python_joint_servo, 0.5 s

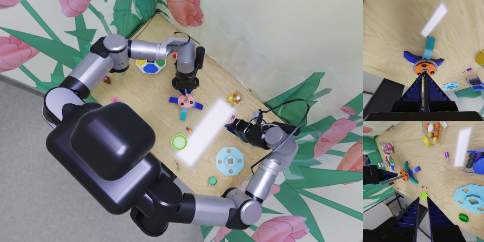R joints -48 -61 28 -74 -103 92 -77, 377 -236 190, -7 57 -82, 0 -82 -57, 22. L joints -74 30 -60 -67 87 84 -5, 376 18 118, -18 -19 -97, 70 -71 0, 13. Camera 157 -153 1235, 9 8 -99, 68 -73 0
right.servo_j([-0.835, -1.063, 0.485, -1.294, -1.802, 1.605, -1.344])
right.gripper.move(0.022)
left.servo_j([-1.284, 0.527, -1.051, -1.174, 1.510, 1.470, -0.082])
left.gripper.move(0.013)

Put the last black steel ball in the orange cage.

left.servo_j([-1.270, 0.498, -1.064, -1.123, 1.495, 1.442, -0.054])
left.gripper.move(0.007)
